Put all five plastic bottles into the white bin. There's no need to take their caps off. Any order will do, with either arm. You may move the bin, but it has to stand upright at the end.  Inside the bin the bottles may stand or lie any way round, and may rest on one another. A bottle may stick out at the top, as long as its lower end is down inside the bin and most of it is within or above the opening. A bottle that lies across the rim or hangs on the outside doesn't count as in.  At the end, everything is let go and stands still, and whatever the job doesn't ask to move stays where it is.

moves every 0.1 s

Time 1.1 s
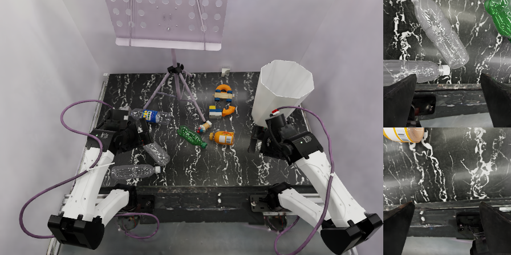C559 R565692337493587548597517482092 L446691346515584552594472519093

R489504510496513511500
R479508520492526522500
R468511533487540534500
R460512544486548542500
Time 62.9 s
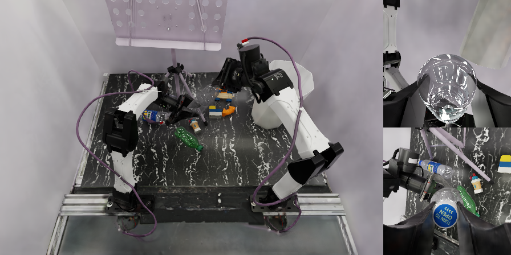C559 R521648387452556568582556512028 L505682378586544474517523596054

L499501501500499500538
R499503500 L500500500500500500506
R499505500
R499505500 L501498499
R500505501 L501498499
R500505501 L487492500500499501500
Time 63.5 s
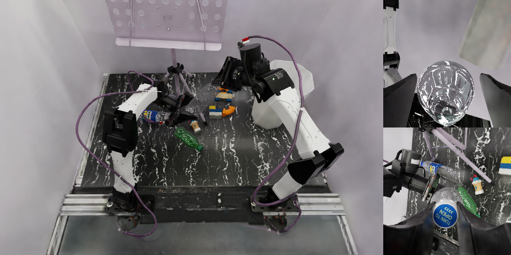C559 R521646387452555568582556512028 L505682378586544475516524596092

R500505501 L473486501500497502500
R513508495500499494490 L445489501503496515500
R526511490500498488490 L424491502508495527500
R538509486502498482490 L421499509517496540500
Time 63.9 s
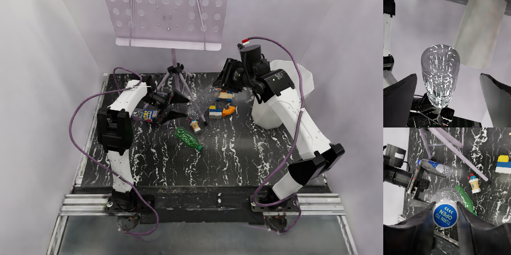C559 R523648386453557568584553513028 L489683383581556482505524597092

R548504484503499479490 L426509513522498549500
R555487488509504480490 L444522515522503555500
R559473493515507482490 L457533517520506558500
R562451501523512485490 L462538521518506560500
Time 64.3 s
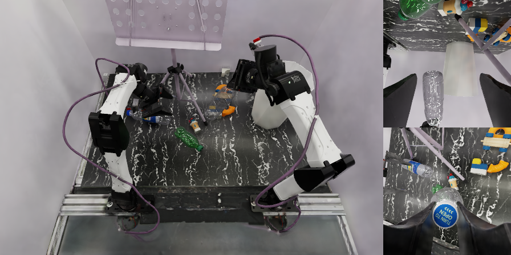C559 R537644383464556574591539515028 L473688388546589498499503600092

R564433507529515488490 L464540525517505560500
R565422510532518489490 L462538532519503560500
R565417513534519490490 L460536538521501560500
R568421514532522486490 L463533537521501558500
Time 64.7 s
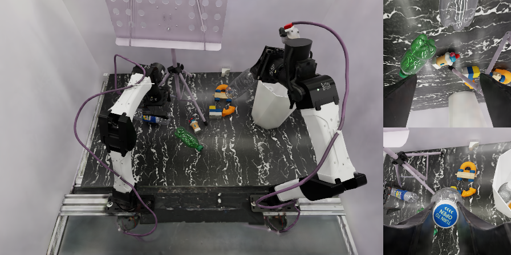C559 R555624384481536591596527510028 L467699394496599511508489599092

R572426513530523483490 L466530534520501556500
R577446512522526478490 L476534523513502547500
R583465510514527476490 L483537514507504539500
R575487509505525478490 L487525509505502526500
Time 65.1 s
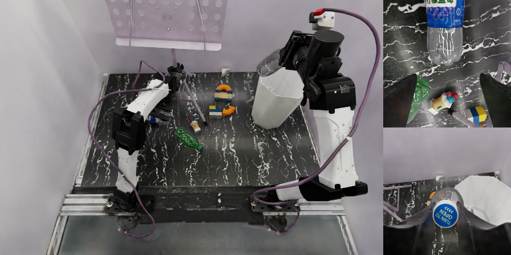C559 R577611388507518598599510491028 L464710398459589521518485597092

R565500509500522482490 L488513507504501517500
R541503507499514488490 L489501508505500511500
R522504507499508492490 L491497508505500508500
R510503506499504495490 L492498506504500507500
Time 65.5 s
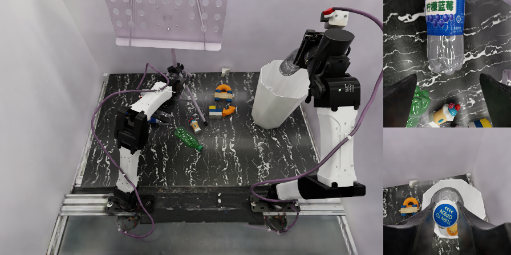C559 R589611388522517596598499478028 L463712398453585523519485597092

R506500505500503497490 L493498505503501506500
R506500505500503498490 L494499503502501505500
R505500505500503498490 L496500501501501504500
R504500505
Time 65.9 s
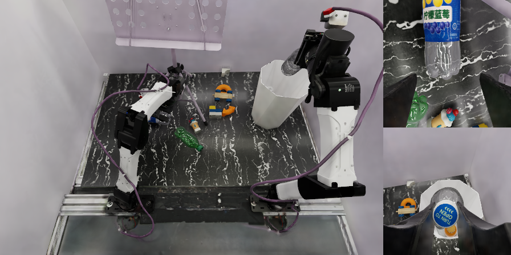C559 R589611388523517596597498477028 L461712400450583525520483597092

R503501505
R502501505
R500501503 L502501499
L502501499
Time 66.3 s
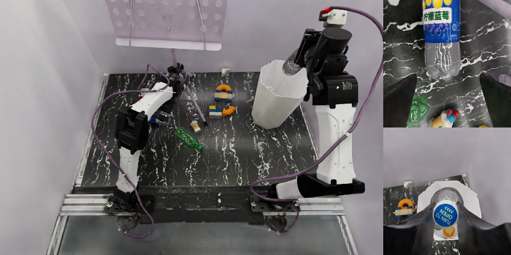C559 R590611390525517595597496475028 L461712400448582526520483596092

R500498499
R500497498
R500497498
R500497498
R500497498
R500497498
R500498499
hold
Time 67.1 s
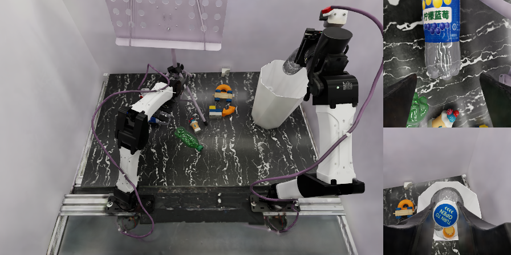C559 R590611390525517595597496475028 L461712400448582526520483596092

hold
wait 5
R502519508495500502490 L500513501501501499500
R505538517490502503490 L500527502502501498500
R509558527485503504490 L498537504502502498500
